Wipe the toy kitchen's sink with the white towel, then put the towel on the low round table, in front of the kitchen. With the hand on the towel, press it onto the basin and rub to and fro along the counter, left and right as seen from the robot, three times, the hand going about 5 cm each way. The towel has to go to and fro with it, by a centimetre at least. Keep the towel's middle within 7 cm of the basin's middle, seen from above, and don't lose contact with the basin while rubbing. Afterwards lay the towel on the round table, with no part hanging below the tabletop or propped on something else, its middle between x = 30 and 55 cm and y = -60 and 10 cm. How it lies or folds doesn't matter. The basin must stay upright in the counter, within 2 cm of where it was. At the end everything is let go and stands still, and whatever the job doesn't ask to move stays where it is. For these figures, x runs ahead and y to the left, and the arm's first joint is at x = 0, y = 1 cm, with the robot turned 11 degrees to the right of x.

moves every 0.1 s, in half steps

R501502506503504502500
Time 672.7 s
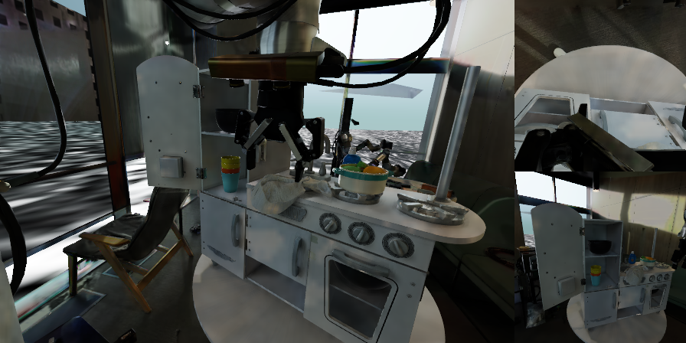C514 R509523337497599511413492549089e419459253

R504504512505510503500
R507508529513522509500
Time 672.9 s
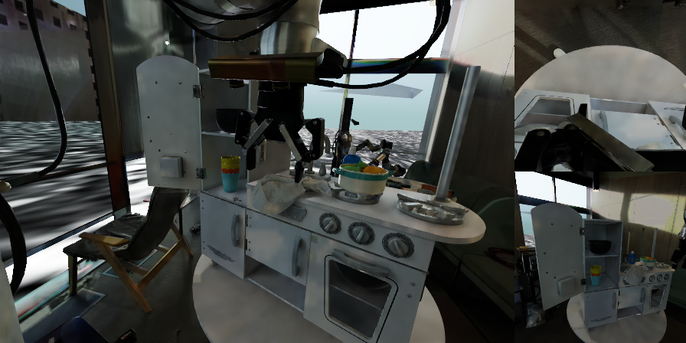C514 R509523337497599511414492550089e419459253

R511512547522534513500
R519518567533550519500
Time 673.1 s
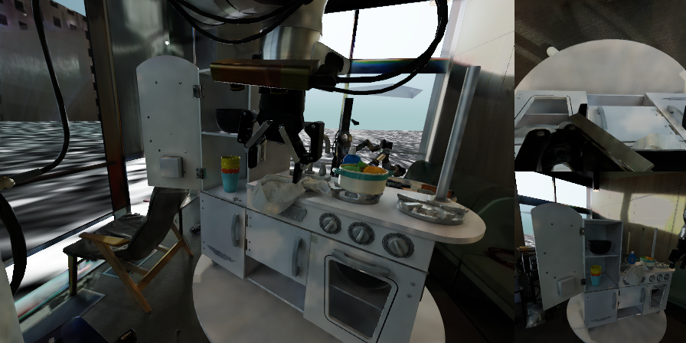C514 R509524341495598517419486557089e421459254

R524524578540560523500
R525528586545570527500
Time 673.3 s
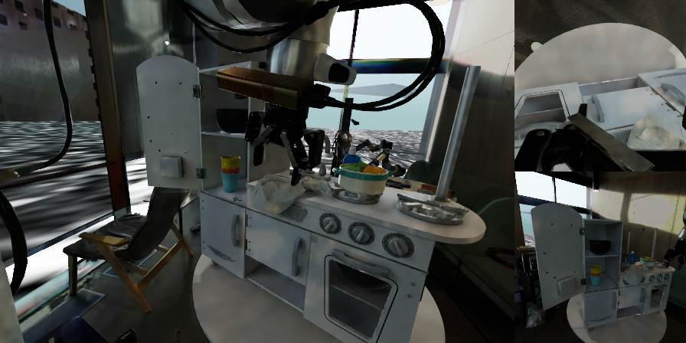C514 R511525348492596528430475567089e422458255

R527530590548576529500
R527530590547580531500
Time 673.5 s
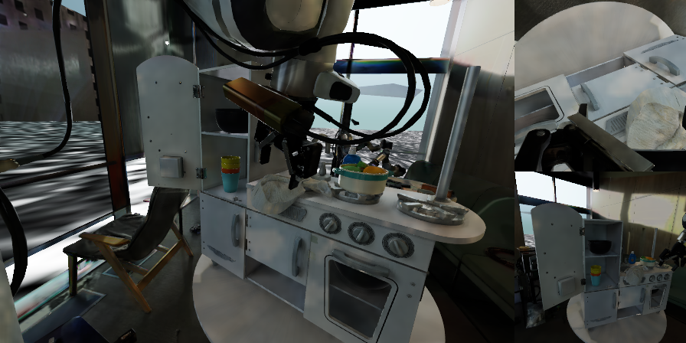C514 R513527355492591541446461574089e423458256

R526530589549582532500
R525528586547580531500
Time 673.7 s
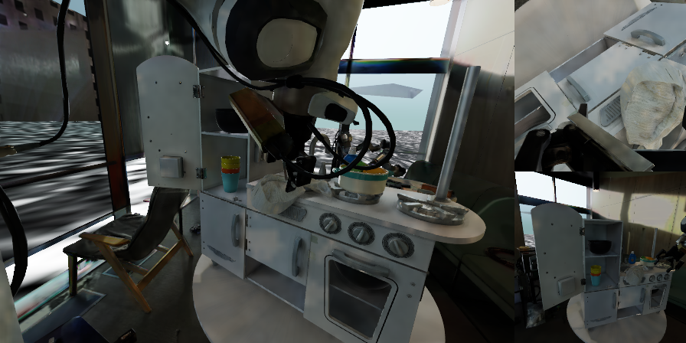C514 R514529361493586551460451577089e424458256

R523528582545578529500
R517524573540566526500
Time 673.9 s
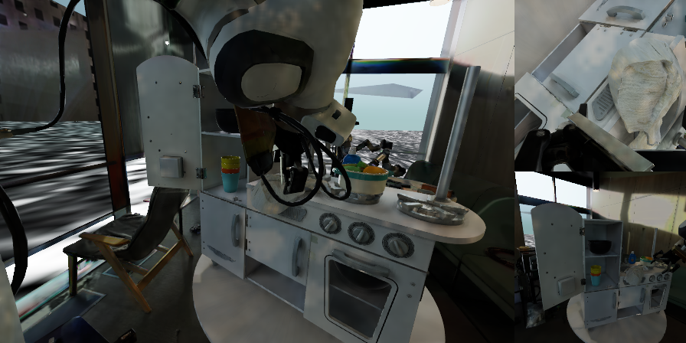C514 R517531369500577564484437576089e425457257

R514522564533556523500
R509516546525542517500
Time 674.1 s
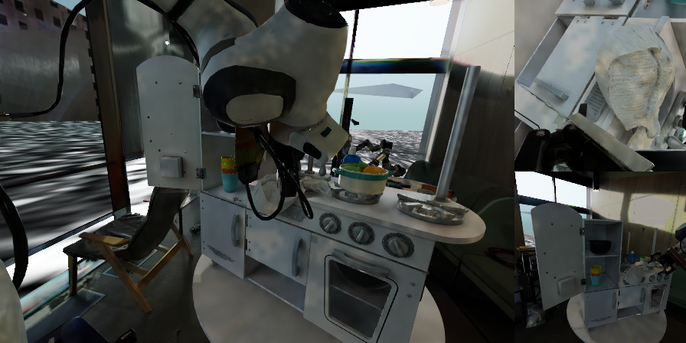C514 R518533374504571570497430571089e426457257

R509510533518532513500
R505504518511520508500
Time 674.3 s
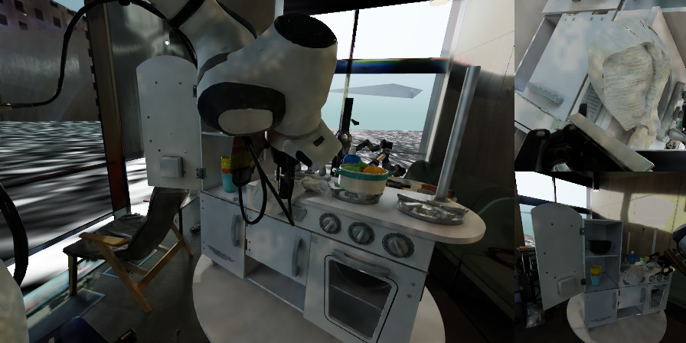C514 R518534376507569572504427569089e428457258

R504502508507512505500
R503500502503508502500
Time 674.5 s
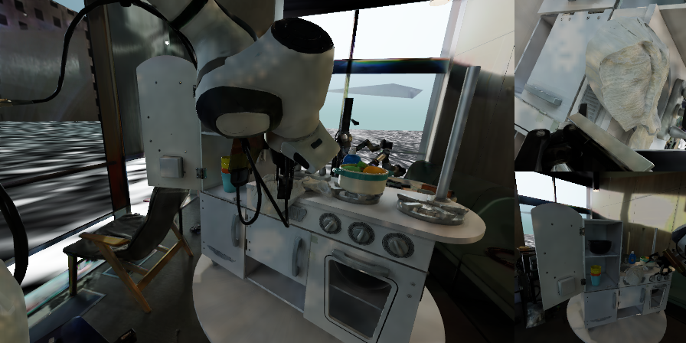C514 R519534377508568573506427568089e428457258

R502498501503508502500
R502500501503506502500
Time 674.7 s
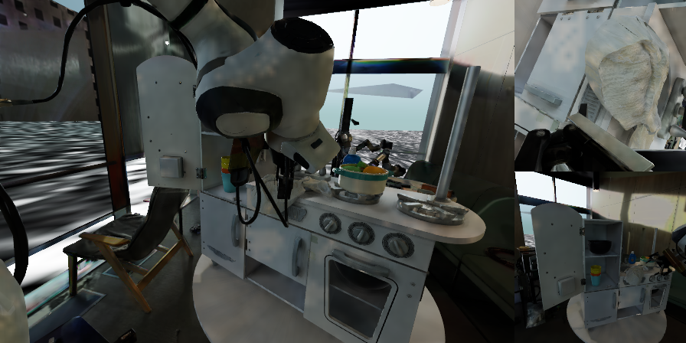C514 R519534377508568573507427568089e428457258

R502500501503506500500
hold
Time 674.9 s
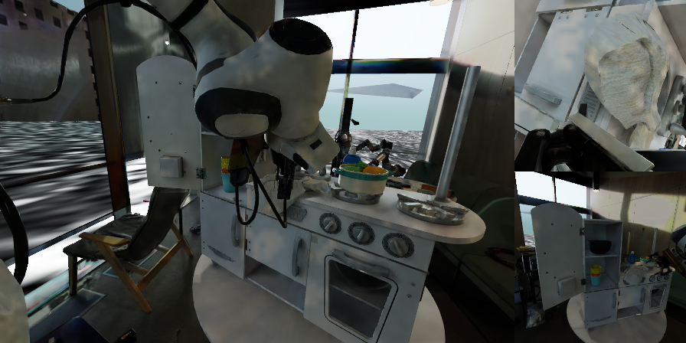C514 R519534377509568573508426567089e428457258

hold
R496498499
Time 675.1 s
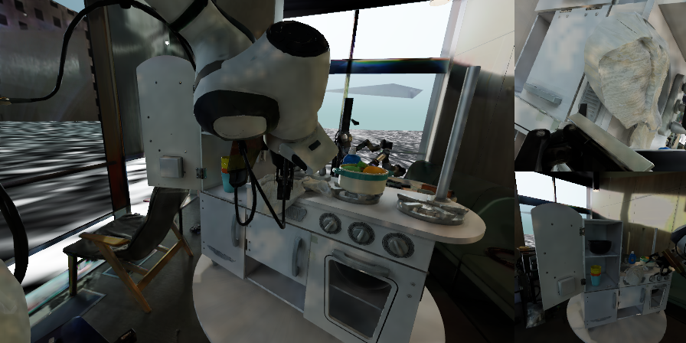C514 R519534377510567573508426567089e428457258

R497496498
R497496498
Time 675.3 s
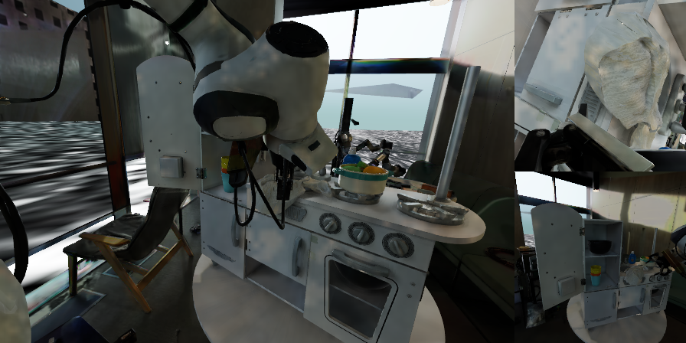C514 R519534377510567573509426567089e428457258

R497496498
R498496499
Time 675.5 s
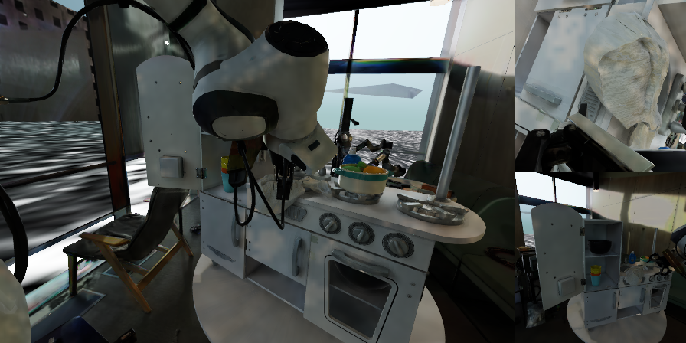C514 R519534377510567573509426567089e428457258

hold
hold
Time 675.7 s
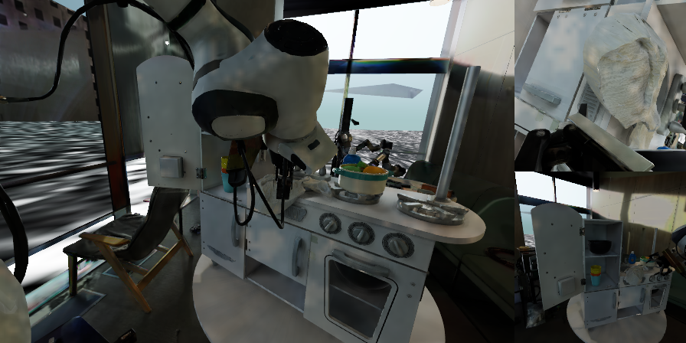C514 R519534377510567574508426567089e428457257

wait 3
R500508507
R502514514
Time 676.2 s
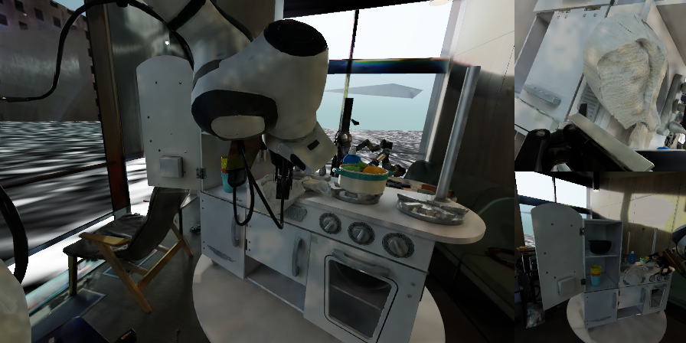C514 R519534377510567574509426566089e428457257

R506530533
R512546550
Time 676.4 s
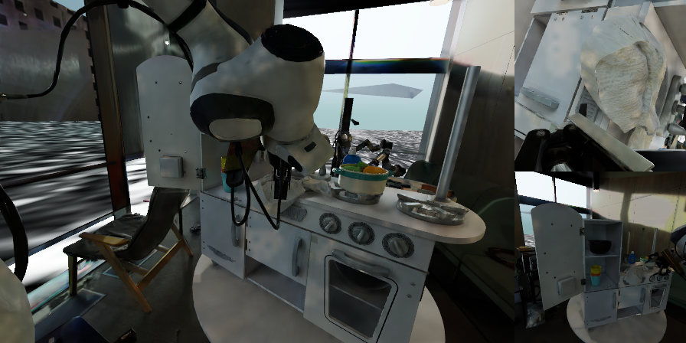C514 R518535379510566574510425565089e429457258

R518562561
R525570569
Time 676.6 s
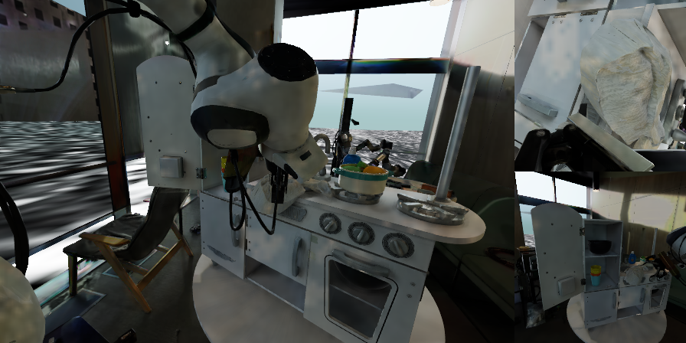C514 R517539382510566575510425565089e433456261

R530562565495496497500
R532550562495496497500
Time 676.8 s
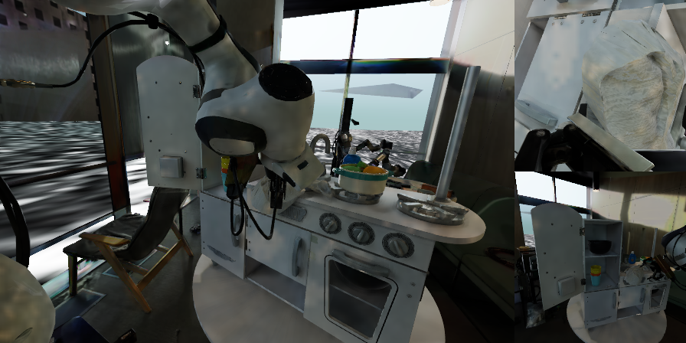C514 R517544387509566574511425566089e437455266

R533534547496498495500
R530522538
